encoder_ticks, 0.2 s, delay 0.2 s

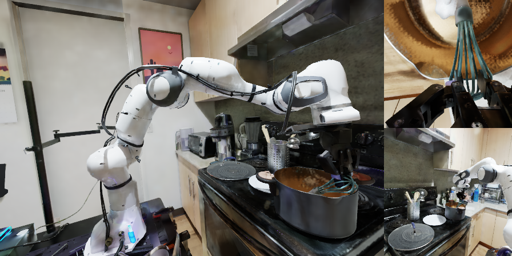R joints -34 31 -4 -77 -6 114 65, 567 -470 171, -1 -15 -99, 98 -19 2, 25. Camera 12 -668 395, 43 90 -9, 90 -43 -7
1656,2401,2005,1167,1977,3344,2782,25

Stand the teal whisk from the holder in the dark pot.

1656,2401,2005,1167,1977,3344,2782,65
